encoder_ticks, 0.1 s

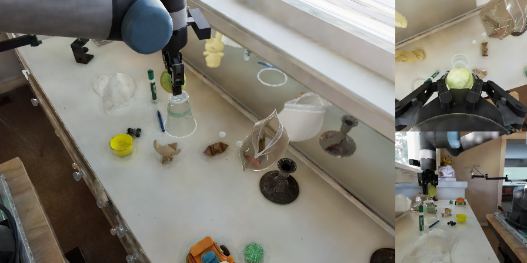R joints -189 -82 102 -110 -90 11, 540 53 162, 0 0 -100, -34 -94 0, 60. Camera 235 -464 629, 40 55 -74, 81 -59 0
-98,1113,3210,799,1023,2176,60

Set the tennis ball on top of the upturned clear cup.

-100,1130,3203,788,1023,2175,21
